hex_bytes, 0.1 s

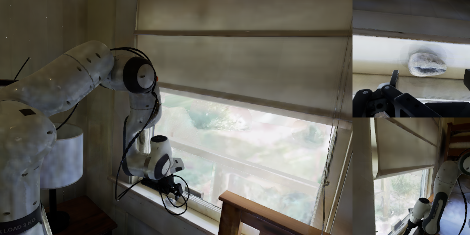R 22 624 1015, 19 93 30, -86 1 51, 88. Camera 560, 2 22 97, 100 -9 0

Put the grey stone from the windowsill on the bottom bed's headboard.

7FB801828800800800000
